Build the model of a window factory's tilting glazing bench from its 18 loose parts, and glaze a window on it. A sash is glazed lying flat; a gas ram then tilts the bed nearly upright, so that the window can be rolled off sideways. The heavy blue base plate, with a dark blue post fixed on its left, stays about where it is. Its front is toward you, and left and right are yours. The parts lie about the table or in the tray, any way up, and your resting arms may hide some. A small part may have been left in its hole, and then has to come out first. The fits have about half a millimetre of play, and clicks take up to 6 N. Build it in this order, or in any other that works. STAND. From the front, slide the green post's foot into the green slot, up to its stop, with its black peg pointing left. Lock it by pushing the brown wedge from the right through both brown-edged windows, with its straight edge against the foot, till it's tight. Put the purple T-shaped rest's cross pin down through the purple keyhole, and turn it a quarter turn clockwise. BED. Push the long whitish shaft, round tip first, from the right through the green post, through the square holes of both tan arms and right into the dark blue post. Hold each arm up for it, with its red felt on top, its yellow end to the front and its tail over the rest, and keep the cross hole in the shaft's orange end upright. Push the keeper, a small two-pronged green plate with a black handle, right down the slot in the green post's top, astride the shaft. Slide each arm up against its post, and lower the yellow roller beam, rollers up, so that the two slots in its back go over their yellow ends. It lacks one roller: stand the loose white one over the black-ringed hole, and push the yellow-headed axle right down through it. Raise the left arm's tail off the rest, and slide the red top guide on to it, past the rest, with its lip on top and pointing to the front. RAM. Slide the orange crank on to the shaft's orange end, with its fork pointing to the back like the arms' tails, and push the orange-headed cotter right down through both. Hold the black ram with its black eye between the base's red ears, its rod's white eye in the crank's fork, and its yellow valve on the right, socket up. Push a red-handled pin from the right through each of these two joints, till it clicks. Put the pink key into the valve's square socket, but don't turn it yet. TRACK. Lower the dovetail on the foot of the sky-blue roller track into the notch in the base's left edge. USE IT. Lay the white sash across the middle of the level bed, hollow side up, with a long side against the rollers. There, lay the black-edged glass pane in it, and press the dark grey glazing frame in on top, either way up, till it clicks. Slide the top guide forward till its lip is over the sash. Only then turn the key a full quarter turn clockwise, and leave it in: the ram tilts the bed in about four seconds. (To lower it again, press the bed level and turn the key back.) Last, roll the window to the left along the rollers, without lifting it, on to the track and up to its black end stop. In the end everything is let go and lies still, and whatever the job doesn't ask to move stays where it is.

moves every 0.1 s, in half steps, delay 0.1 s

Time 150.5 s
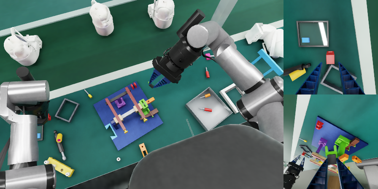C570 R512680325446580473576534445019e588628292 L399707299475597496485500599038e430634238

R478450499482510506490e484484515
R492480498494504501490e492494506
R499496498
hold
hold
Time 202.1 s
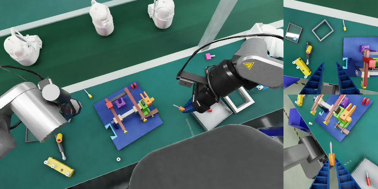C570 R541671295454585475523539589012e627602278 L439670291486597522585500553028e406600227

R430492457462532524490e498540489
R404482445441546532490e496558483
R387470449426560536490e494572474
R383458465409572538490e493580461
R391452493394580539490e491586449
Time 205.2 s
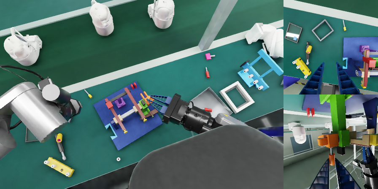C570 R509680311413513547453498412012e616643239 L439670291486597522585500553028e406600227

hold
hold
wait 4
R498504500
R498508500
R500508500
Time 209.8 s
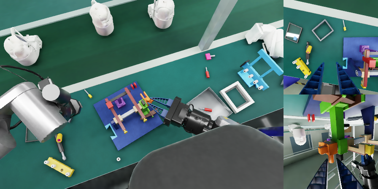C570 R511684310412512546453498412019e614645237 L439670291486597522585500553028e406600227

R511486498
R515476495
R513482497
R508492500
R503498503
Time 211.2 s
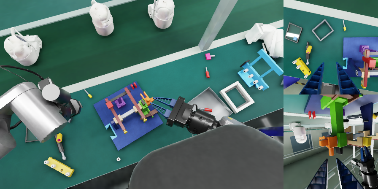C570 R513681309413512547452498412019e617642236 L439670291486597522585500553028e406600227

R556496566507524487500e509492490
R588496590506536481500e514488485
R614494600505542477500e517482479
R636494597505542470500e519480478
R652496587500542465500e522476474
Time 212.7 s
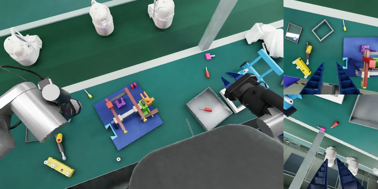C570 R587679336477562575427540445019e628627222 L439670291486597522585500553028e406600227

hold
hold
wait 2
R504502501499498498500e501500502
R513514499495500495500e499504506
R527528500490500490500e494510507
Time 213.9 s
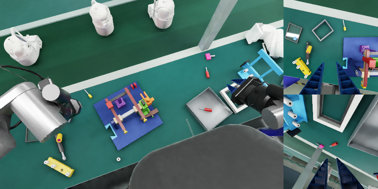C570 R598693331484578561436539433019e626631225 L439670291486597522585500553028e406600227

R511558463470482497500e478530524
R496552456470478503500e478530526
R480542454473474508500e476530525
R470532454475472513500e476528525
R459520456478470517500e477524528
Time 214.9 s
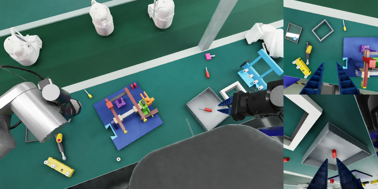C570 R588708309454588513475502403019e616643235 L439670291486597522585500553028e406600227

R490498498e497502505
R496500501
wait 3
L504502501e500504500
L512510503501504496500e500514498
L523522505504510491500e502526492
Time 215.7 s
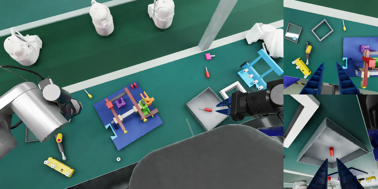C570 R586708308452587511478500402019e616643236 L440670291487597522585500553028e406602227

L535534508505512487500e504540484
L545540508508514483500e506554481
L551544510511516480500e509564471
L552548508513516478500e511572460
L550550507516514477500e516578450
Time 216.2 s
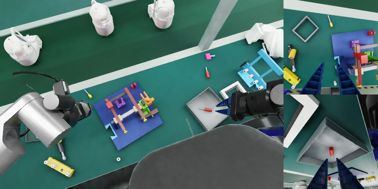C570 R586708308451587511478500402019e616644236 L450679294503595530590484540028e408613221

L541548508519510478500e523580437
L527544506521506480500e529580427
L512542501522502483500e536576416
L493542496525496487500e540568407
L471544485524490493500e548558398
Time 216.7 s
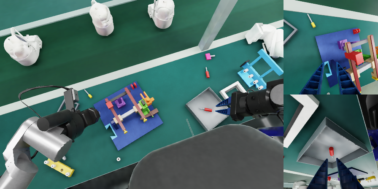C570 R586708308451587511478500402019e616644236 L457690296521585548589463527028e415632205

L452544475520488501500e555548396
L433544462519484506500e559536395
L418544448516482512500e564524394
L407544431510480517500e565512398
L403542422507480522500e565502406
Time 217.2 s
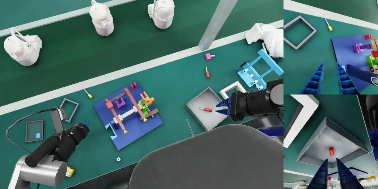C570 R586708308451587511478500402019e616644236 L442701288510576564588463530028e429642179

L407538413503482523500e563494416
L414530410499484522500e558488425
L423522415497486522500e551484438
L438516424497490520500e542484450
L456512441496494516500e531486464
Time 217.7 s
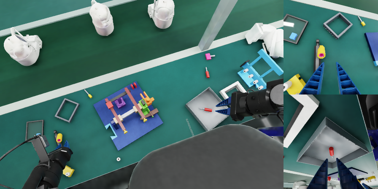C570 R586708308451587511478500402019e616644236 L420708268486575565589481541028e443641161

L474506463496496509500e519492480
L489502487e508498494
L497498497
hold
hold
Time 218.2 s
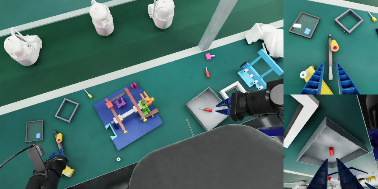C570 R586708308451587511478500402019e616644236 L416709261481575563589487543028e446639157

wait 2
L496508507500500500505
L494518515500500498505
L499514512
L501512513
L498516516
L499514514
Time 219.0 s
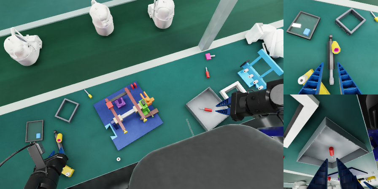C570 R586708308451587511478500402019e616644236 L415712264481575563589486543032e445641159

L499512512
L499514512
L499514512
L499512512
L499512512
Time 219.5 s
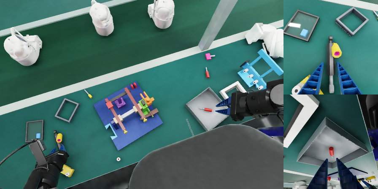C570 R586708308451587511478500402019e616644236 L414716266481575563589486543032e445643163

L500510510
L500510508
L500508508
L502508509
L503506507
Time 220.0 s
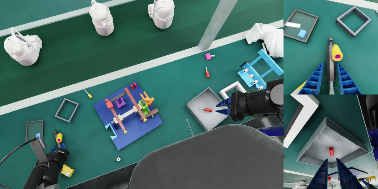C570 R586708308451587511478500402019e616644236 L413718268481575563589486543032e444644165

L501504504
hold
L501502502502500500468
L502502500502500500468
L502502499500500500480
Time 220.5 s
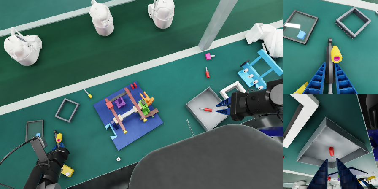C570 R586708308451587511478500402019e616644236 L413718269481574564589486543020e445645165

L502502499498500500480
L502502499500500500480
L502490499
L502478499
L500472502
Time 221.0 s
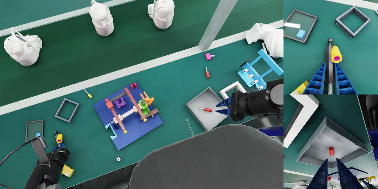C570 R586708308451587511478500402019e616644236 L414717269481575564589486543020e445645165

L495480505
L495490503
L495494503
L495494503
L497494503
L495494503
L498496501
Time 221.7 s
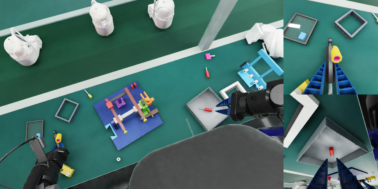C570 R586708308451587511478500402019e616644236 L414715269481575564589486543020e445644164

hold
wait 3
L524488510e514508503
L566466524e542522506
L578458526e550524507
L546476515e528514504
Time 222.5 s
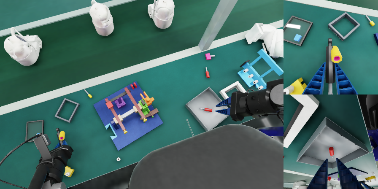C570 R586708308451587511478500402019e616644236 L421710272480574564589487543020e448646165

L510496502
L503504497
L502504499
L502504499
L502502499
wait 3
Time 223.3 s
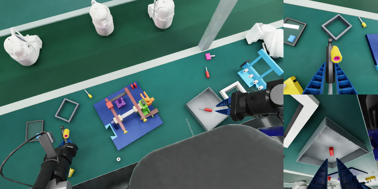C570 R586708308451587511478500402019e616644236 L424708273481574564589486543020e451648166

L513510513e497506514
L541530546e491520539
L565538573e488528561
L562526568e491524555
L533510534e496512528
L508502508
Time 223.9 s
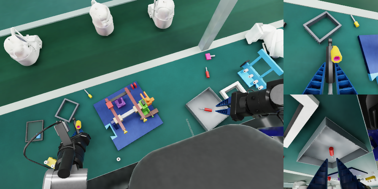C570 R586708308451587511478500402019e616644236 L434714284481574564589486543020e450652174

hold
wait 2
L498504500
L498506500
L500506502
L501506502
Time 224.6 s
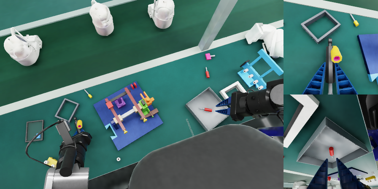C570 R586708308451587511478500402019e616644236 L435715284481574564589486543020e450652175

L501506502
L501506502
L500506502
L501506502
L501506502501500502490
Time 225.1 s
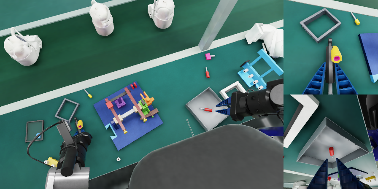C570 R586708308451587511478500402019e616644236 L434717284481574564589486543020e450652175

L501504502
hold
hold
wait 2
L500500500500500500514
L500500500500500500513
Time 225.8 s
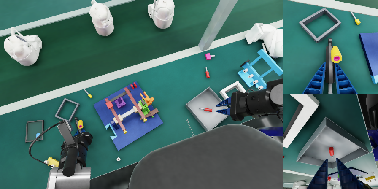C570 R586708308451587511478500402019e616644236 L435718284480574564589487543021e451653175

L500500500500500500511
hold
L501498494505500503500
L505498489511498505500
L507502487508498502500
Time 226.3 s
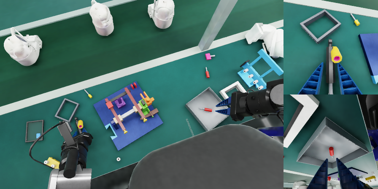C570 R586708308451587511478500402019e616644236 L435717284478571567589487543032e452653174

L507502489508498502500
L504498491509498504500
L506502485507498504500
L505502487507498504500
L503502488507498504500e512494484
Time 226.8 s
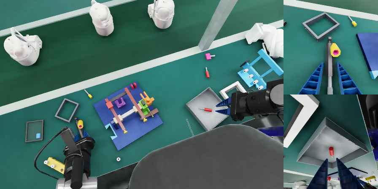C570 R586708308451587511478500402019e616644236 L436717282475565572589487543032e459652169

L502502490508498502500e508492485
L504502491505502503500
L504502491503500503500
L504502493506498501500
L502500492506498501500
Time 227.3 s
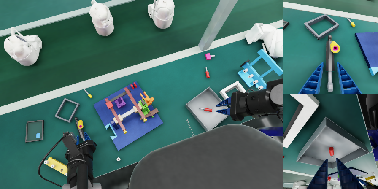C570 R586708308451587511478500402019e616644236 L437717280473560576590486542032e462650166

L498502489505498503500
L500500492505498503500
L499502494e499496494
L497500493502500500500e495496495
L501500494503502503500
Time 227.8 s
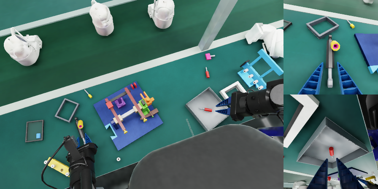C570 R586708308451587511478500402019e616644236 L438717278471556578589486543032e467650164

L502502492506498501500
L500502492505498503500
L498502491505498503500
L497500493
L497502495e495498497
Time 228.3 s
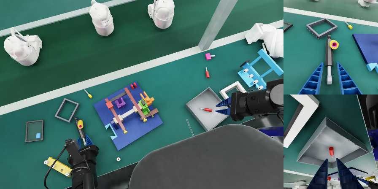C570 R586708308451587511478500402019e616644236 L439717277470551580590486542032e471649163

Le490498498
hold
hold
hold
L497504505498500500500
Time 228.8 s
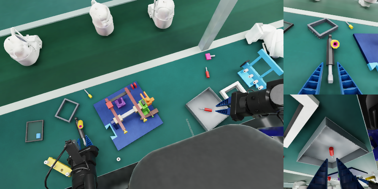C570 R586708308451587511478500402019e616644236 L438717276470551580590486542032e470649163

L495506511496500499500
L497504512
L500502510
L498504508
L499502506e487502503
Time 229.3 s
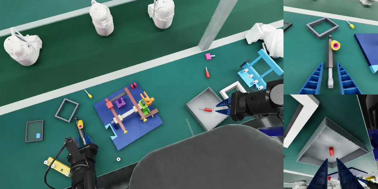C570 R586708308451587511478500402019e616644236 L437718278470553579590487542032e468650165

Le487500501
L500502500498502501468
L500502500498500500468
L500498500500500500480
L500498500500500500480
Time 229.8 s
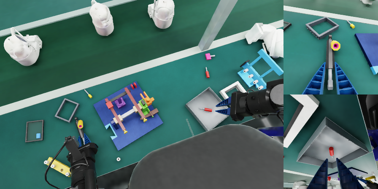C570 R586708308451587511478500402019e616644236 L437718279470553579590487543020e466650165

L500498500500500500480
L500486500
L500476500
L502470500
L502470500
L500482500
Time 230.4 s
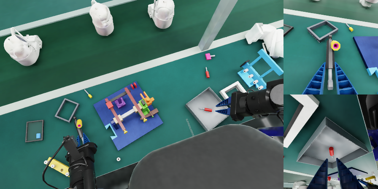C570 R586708308451587511478500402019e616644236 L437714279470553579589487543020e464649164

L500494500
hold
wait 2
L502448546513506499490e471504512
L513352620534516496490e413506539
L524318637540520497490e398506552
